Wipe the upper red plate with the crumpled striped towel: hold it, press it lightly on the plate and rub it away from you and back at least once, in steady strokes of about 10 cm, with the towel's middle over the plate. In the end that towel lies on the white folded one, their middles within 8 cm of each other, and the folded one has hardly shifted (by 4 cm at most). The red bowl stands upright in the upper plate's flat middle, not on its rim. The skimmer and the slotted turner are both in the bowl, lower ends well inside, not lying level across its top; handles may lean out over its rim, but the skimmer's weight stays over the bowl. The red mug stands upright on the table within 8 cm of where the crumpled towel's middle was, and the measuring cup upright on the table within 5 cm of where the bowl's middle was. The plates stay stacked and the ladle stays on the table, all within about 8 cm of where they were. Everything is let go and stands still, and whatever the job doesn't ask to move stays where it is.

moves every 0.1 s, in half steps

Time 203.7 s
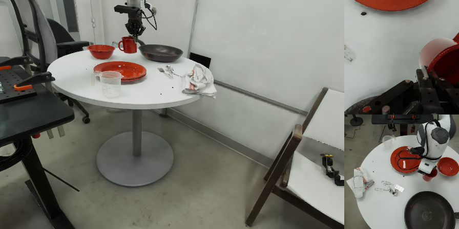C532 R447561525501600500409501542004e393453426

R479472482
R482476483
R483488484
R487500484
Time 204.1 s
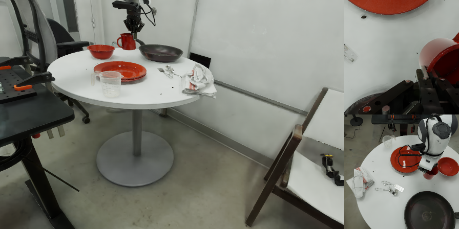C532 R446557524500600500410500543004e392449425

R492510489
R497512495
R500508500
R503504505
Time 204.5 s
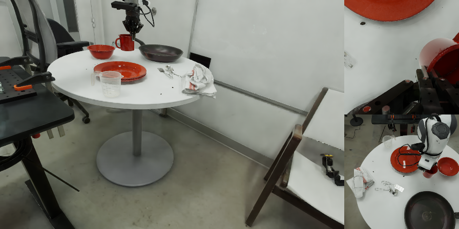C532 R444558522499600499410500543004e392448424

R504500507
R504500507
R506500506
R506500506
R506500506
R506500506
R505502504
R503504505
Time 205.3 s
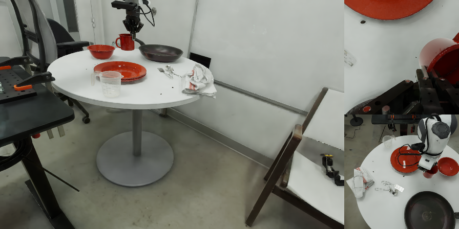C532 R445558523499600500410500543004e392448424

R502506504
R501506502
R501504502
hold
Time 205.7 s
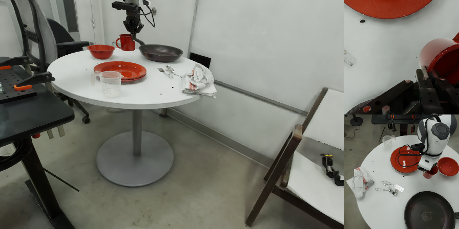C532 R445558523499600500410500543004e392449425

hold
hold
hold
hold
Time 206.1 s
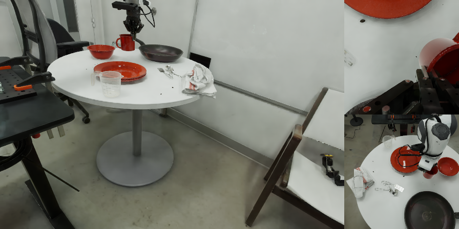C532 R445558523499600499410499543004e392449425

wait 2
R473500483
R447500469
R422500453
R429494452
R420488441
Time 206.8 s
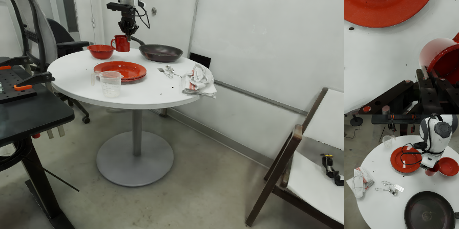C532 R437560521497600499409498541004e390445424

R416484434
R410484426502504495496
R423484433502504495496
R421484429502504495496
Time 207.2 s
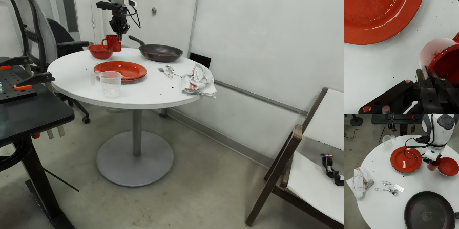C532 R426560516497600499409498541004e386436421

R419484426502502495496
R413484422502502495496
R425484429502504495496
R424484427502504495496
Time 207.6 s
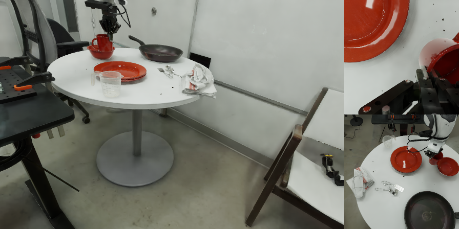C532 R415560510497600499409498541004e382429417

R422484426502504495496
R415486423502504495496
R428486430502504495496
R438510436503502494496
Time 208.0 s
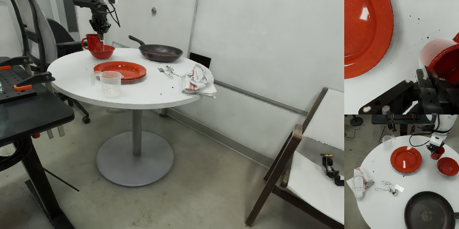C532 R405560504497600498409498541004e379424415

R450534441503502494496
R457552446503504494496
R468544454502504495496
R482544467502504495496
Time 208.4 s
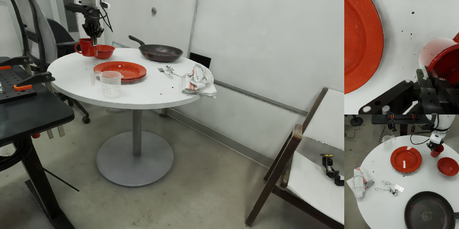C532 R398566499497600498409498541004e377423414

R496542475503504494496
R504542482503504494496
R504542482503502494496
R503534485502502495496
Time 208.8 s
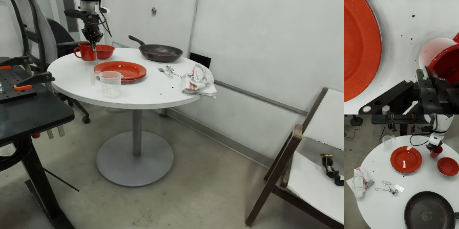C532 R397571498497600498409498541004e378426417

R502526487503502494496
R503522489503504494496
R504520491503504494496
R504518491503504496496
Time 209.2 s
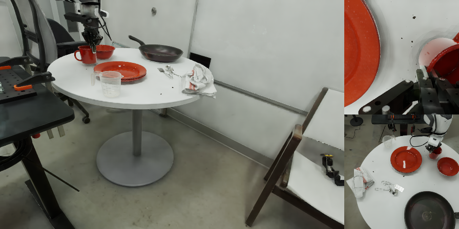C532 R396575497498600498409499541004e378428418

R504518491503502496496
R505518493504502495496
R509514495503502494496
R509510495503502494496
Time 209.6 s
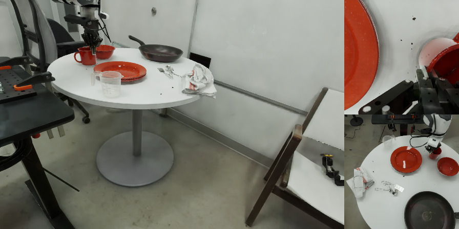C532 R396577497497600498409498541004e378429419

R509504495503502494536
R507502496503502494536
R506502494502502495534
R505502493502504495525
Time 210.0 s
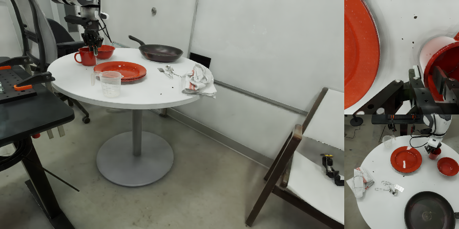C532 R397578497499600499409499541029e378429419

R503502494503502496516
R501502493502502499507
R499502489
R499502489
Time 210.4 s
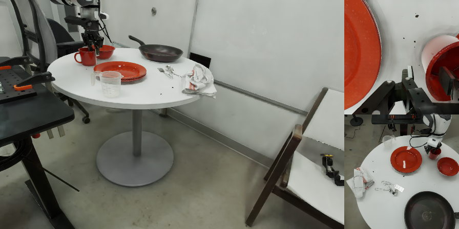C532 R397578497500600500409500542041e378429420

R498500492
R498498496
R499496498
R500496500
R500494500
R500494500
R500496500
R500496500
R499496498
R499496498
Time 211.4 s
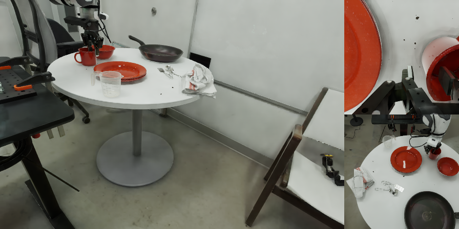C532 R397578496500600500409500542041e378429419

hold
hold
hold
hold
hold
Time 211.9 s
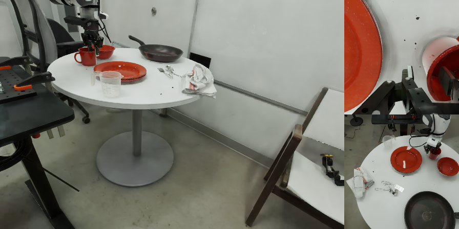C532 R397578496500600500410500543041e378429419

hold
hold
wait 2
R500460500
R501418502
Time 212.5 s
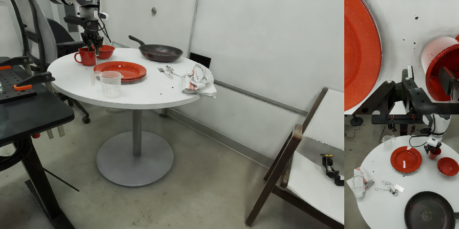C532 R397577496499600500410499543041e378428419

R514416526502498508500
R526426548506496515500
R528454551505496518500
R534490568507494521500
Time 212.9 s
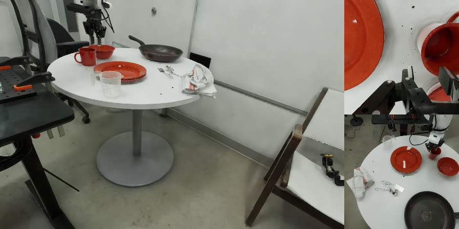C532 R400564501495600503409494541041e379424414

R538514582506494524500
R534528593507494526500
R538538604509494529500
R538542609511492528500
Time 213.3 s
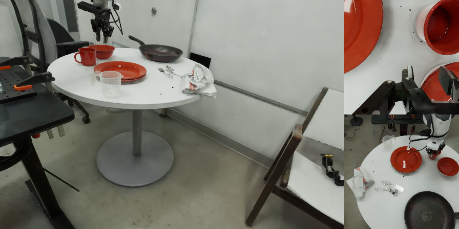C532 R404563509486599506409485539041e385428415

R537542607511494528500
R528538585508496523500
R523536576507496521500
R517532570506496519500
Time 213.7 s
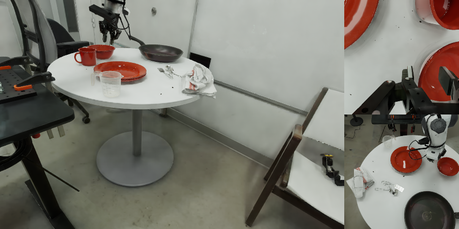C532 R410566519476597509410474536041e393439418

R516528567505496518500
R514526560506496515500
R512526552505498513500
R511526546505498513500
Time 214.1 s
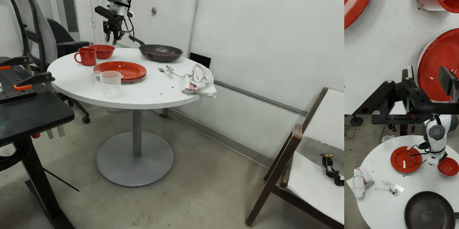C532 R412567525471595511411469534041e395446420

R508526541505498513500
R509524538504498512500
R509524538504498512500
R507524535503498510500
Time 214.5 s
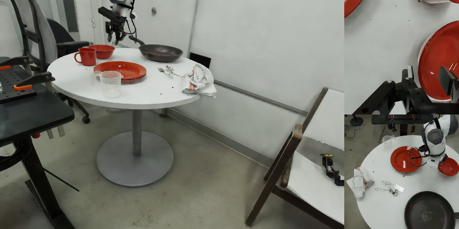C532 R413568528468594512412466533041e397450421

R503524530503498510500
R502522524502498508500
R500522521501500506500
R498520517
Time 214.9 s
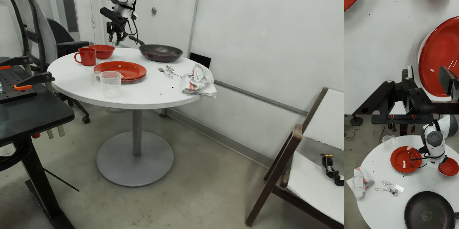C532 R414568529466593512412464533041e397452422

R497520515
R500518516
R501512515
R502504512
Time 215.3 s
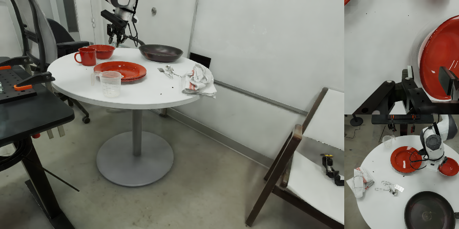C532 R413571530464593512413462533041e398455423

R502496508
R502494504
R502494499
R503498496
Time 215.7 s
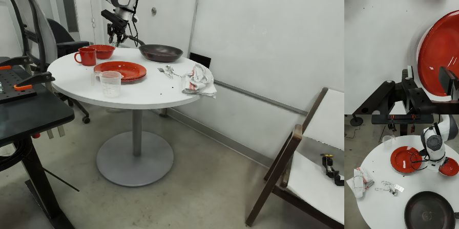C532 R413570532464592513413462532041e398456424

R503500494
R502500492
R502500492
R502498495
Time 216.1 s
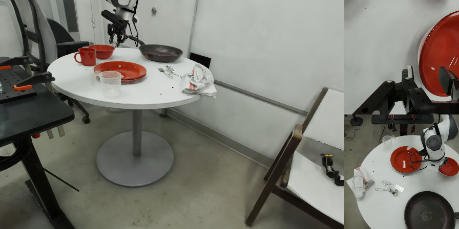C532 R414571532464593513413462532041e398456424

R500498496
R498498496
R498496496
R498496496
R500496496
R500496496
R500498496
R497500495
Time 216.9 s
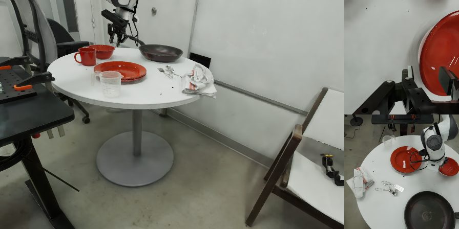C532 R414570532465593513413463532041e397456424

R497500495
R498500496
hold
hold
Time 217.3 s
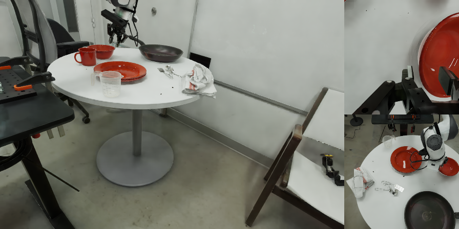C532 R414570531465593512413463532041e397456424

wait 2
R492528502
R484556504
R479568507
R479572516
R485564522
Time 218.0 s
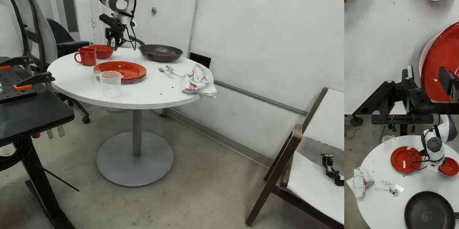C532 R411576530464593510413463532041e397457425

R492550523
R499538523506502499500
R504528525505502497500
R506522524505502497460
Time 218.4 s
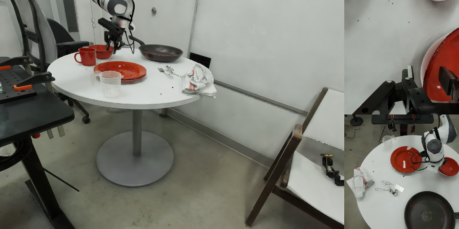C532 R409581530464593510413462533039e397460426

R506518524505500497460
R506518524505500497463
R506518524505500497472
R506518524505502497482
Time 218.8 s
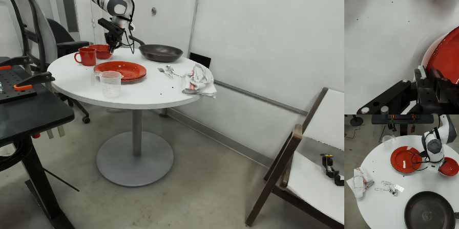C532 R409581530464593511413463532007e397460426

R507516521504500498491
R506516515
R506514511
R503514505
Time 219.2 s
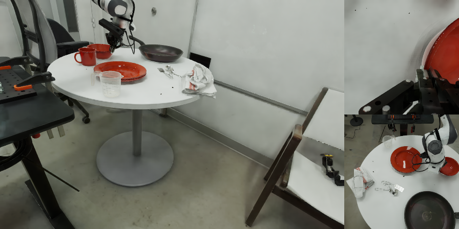C532 R409581533465593512413463532004e397462427

R500512500
R501512497
R500512496
R499512494
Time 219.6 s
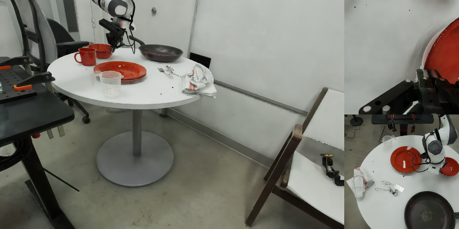C532 R410581533465593513413462532004e396462427

R500488491
R501464488
R506424477
R511384462
R519348442
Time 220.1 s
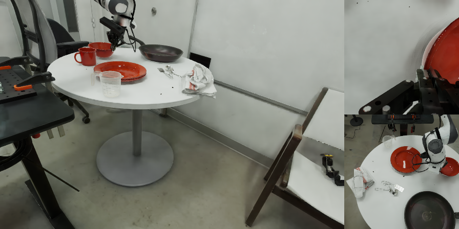C532 R412577534466593514413463532004e397460426

R510366438
R506360422496498505497
R491398430496498505497
R481428440495498507497
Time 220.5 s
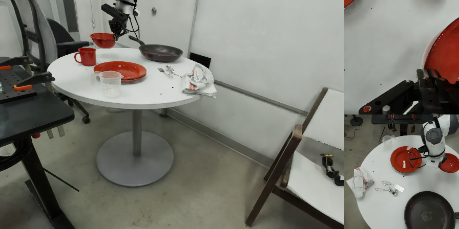C532 R417563530468594514412465532004e397449421

R475452450495498507497
R471464459497498506497
R472468465498498508497
R476466468498498508497
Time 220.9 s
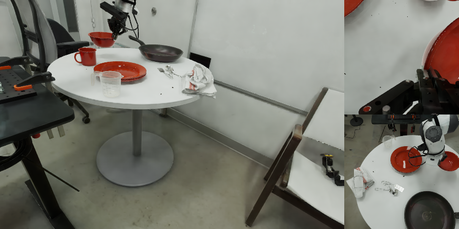C532 R415561528466593514413464532004e397446419

R481466469
R485474472
R486486478
R488498486
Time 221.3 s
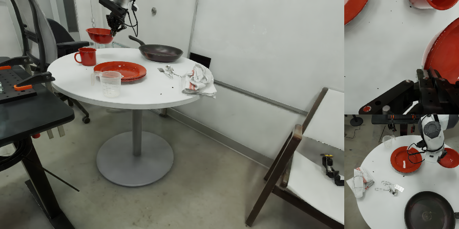C532 R414557525464593513413462532004e397443417

R490506494
R496508500
R501506506
R505504509
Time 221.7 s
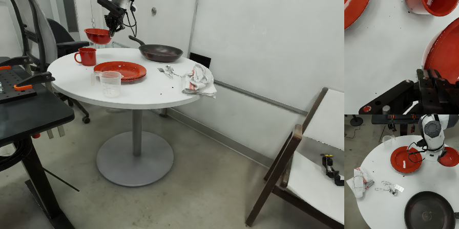C532 R413557523464592512413462532004e397442416

R507502508
R507502508
R507502508
R507502508
R507502508
R507504508
R504504507
R503506505
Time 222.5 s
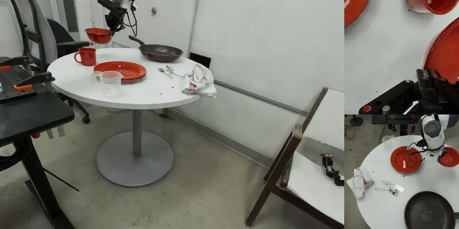C532 R413557524464593512413462532004e397442417

R503506505
R502506504
R499504503
hold
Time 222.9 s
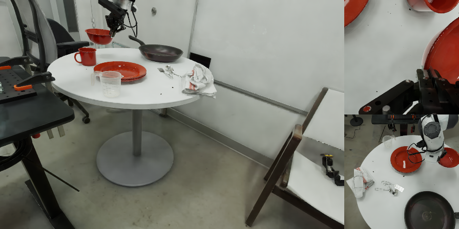C532 R413557524464592512413462532004e397443417

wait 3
R517498477
R533498452
R550498428
R544496426
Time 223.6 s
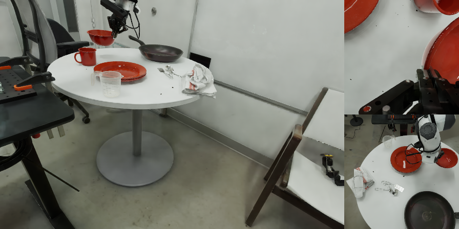C532 R417558522464592513413462531004e399443416

R545494414
R539490408
R540488401
R529486414
